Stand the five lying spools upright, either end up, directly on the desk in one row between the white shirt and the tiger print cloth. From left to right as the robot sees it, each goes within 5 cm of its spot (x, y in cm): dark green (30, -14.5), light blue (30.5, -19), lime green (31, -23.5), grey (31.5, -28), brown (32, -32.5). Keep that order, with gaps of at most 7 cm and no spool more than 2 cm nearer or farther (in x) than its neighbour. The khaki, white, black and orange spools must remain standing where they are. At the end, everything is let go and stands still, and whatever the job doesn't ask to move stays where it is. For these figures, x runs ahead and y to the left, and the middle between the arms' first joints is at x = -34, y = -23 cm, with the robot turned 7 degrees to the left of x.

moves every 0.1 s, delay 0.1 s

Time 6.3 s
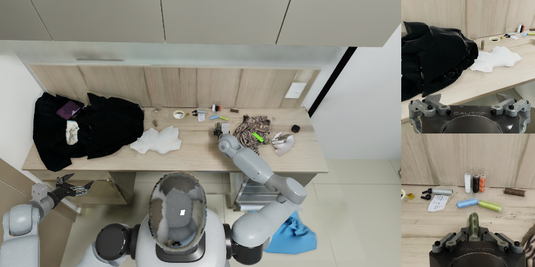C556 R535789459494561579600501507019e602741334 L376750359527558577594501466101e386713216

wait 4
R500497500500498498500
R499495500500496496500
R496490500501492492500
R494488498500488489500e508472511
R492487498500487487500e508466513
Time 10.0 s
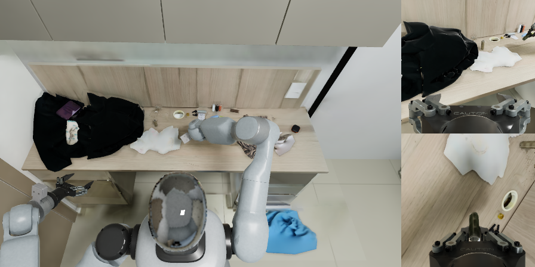C556 R499780450494579561444447564019e554659361 L376750359527558577594501466101e386713216

R490498499501487485500e487502502
R490498499501487485500e493506503
R486500497499487488500
R485499497500486487500
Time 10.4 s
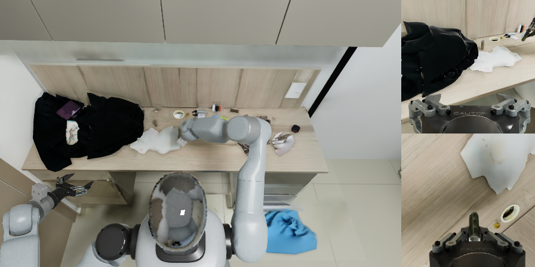C556 R494779449499580560423462550019e547659362 L376750359527558577594501466101e386713216

R489497499501487486500e488503501
R492500499501487486500e494508504
R490505498500487488500
R492511497500487487500
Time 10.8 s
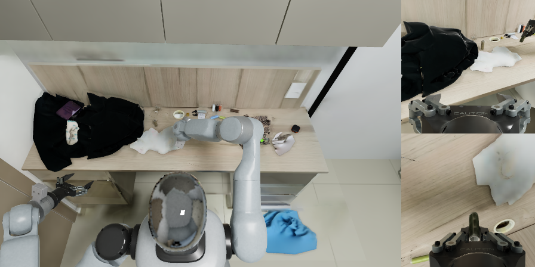C556 R490779448503580560408479533019e542660363 L376750359527558577594501466101e386713216

R495515499500487486500e500522511
R496519498499490489500e504525512
R497518499499494494500
R499515500500495495500
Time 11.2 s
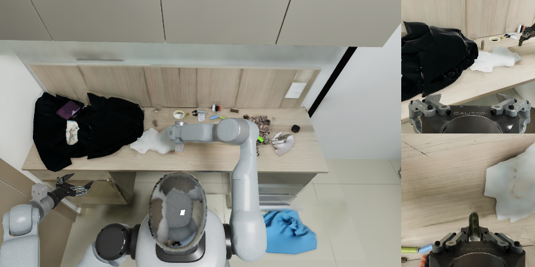C556 R487784447507579560402495517019e541667366 L376750359527558577594501466101e386713216

R500508501501497496500e507515506
R501508500e513518507
R500509499
R500509499
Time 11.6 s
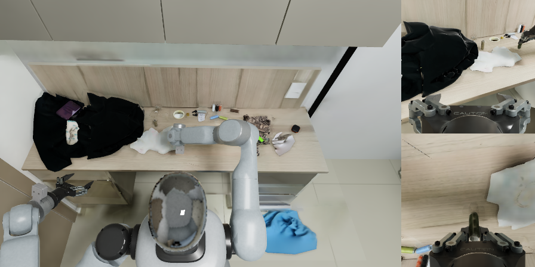C556 R487788447508579561401500513019e543673368 L376750359527558577594501466101e386713216

R500507501500499500500e512518505
R500507502e516522506
R501510499
R499505499
